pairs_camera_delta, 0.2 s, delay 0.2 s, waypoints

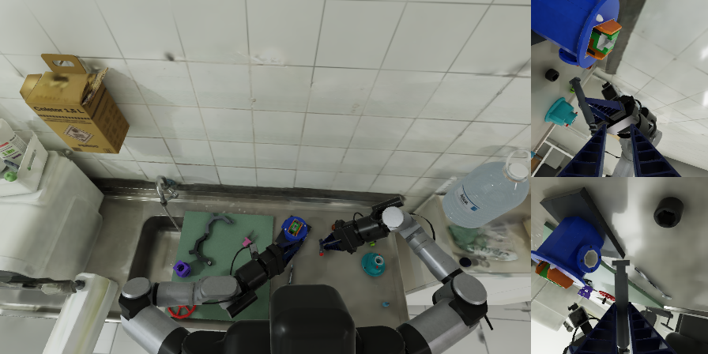R 215 253 1073, -73 38 56, 48 88 2, 14. L 106 240 1012, 76 -44 48, -17 -85 -50, 27. Camera 1170, -1 -48 -88

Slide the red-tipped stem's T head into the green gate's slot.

R: position x=-7 y=-12 z=-6 rotation rx=-3.9 ry=-2.4 rz=+7.0 grip=-14 | L: position x=+19 y=+6 z=+5 rotation rx=-9.8 ry=+3.9 rz=-3.5 grip=+1
